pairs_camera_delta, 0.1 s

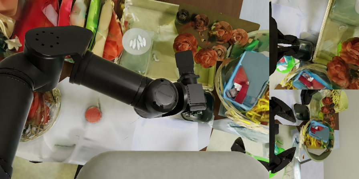R 356 153 742, 18 -47 86, 96 28 -5, 92. L 187 53 844, 21 15 97, 97 -15 -19, 1. Camera 955, 0 -20 -98

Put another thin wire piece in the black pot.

R: rotation rx=+0.1 ry=+0.1 rz=+0.1 | L: position x=+29 y=-1 z=+12 rotation rx=+0.6 ry=+2.9 rz=+5.9 grip=-1
